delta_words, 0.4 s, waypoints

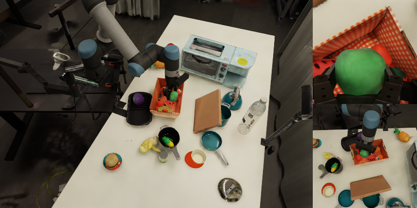R 90 913 739, 6 99 -16, -65 -9 -76, 54. Camera 1056, 0 80 59, 100 0 0

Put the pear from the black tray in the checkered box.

R right 5 down 24 near 3 tipaway 0 close 40
